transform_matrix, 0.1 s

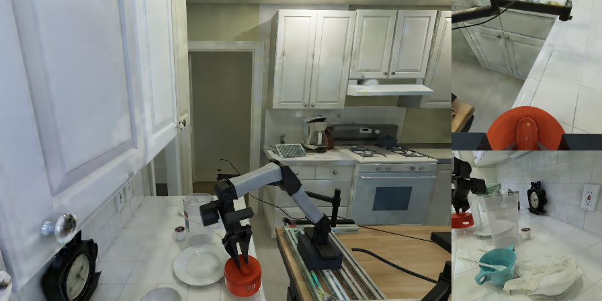R 373 222 316, -30 77 -57, 94 34 -4, 23. Camera 464 861 871, -6 -96 -26, -100 6 0
matrix: -0.163 0.939 -0.303 0.373 0.546 0.342 0.765 0.222 0.822 -0.041 -0.568 0.316; gripper: 0.023

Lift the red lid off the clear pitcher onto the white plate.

matrix: -0.230 0.908 -0.350 0.371 0.501 0.419 0.757 0.228 0.834 -0.001 -0.551 0.304; gripper: 0.012
